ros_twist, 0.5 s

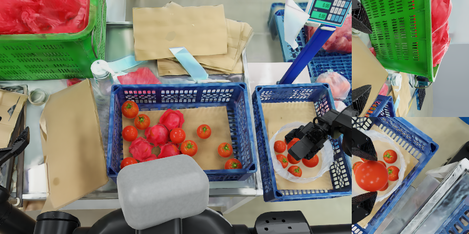R 338 -486 283, -1 5 -100, 77 64 2, 59. L 377 455 509, 90 -34 -26, -35 -94 1, 92. Camera 12 -26 1397, 38 -1 -92, -2 -100 1

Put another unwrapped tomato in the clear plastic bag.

right_twist: {linear: {x: -0.002, y: -0.068, z: -0.126}, angular: {x: -0.01, y: 0.00, z: 0.00}}
right_gripper: {position: 0.056}
left_twist: {linear: {x: 0.000, y: 0.000, z: 0.000}, angular: {x: 0.00, y: 0.00, z: 0.00}}
left_gripper: {position: 0.092}
